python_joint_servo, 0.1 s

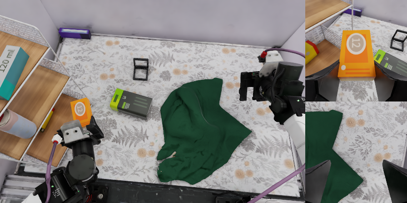R joints 1 88 75 -32 0 -10, 413 -306 202, 72 0 -70, 14 -98 15, 92. L joints -49 28 24 -8 -69 -15, 227 278 233, 93 35 -6, 36 -93 8, 55. Camera 54 50 854, 39 2 -92, 8 -100 2
right.servo_j([0.011, 1.542, 1.313, -0.550, 0.008, -0.182])
right.gripper.move(0.092)
left.servo_j([-0.860, 0.495, 0.424, -0.136, -1.204, -0.268])
left.gripper.move(0.055)

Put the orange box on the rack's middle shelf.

left.servo_j([-0.781, 0.573, 0.714, -0.405, -1.182, -0.242])
left.gripper.move(0.013)
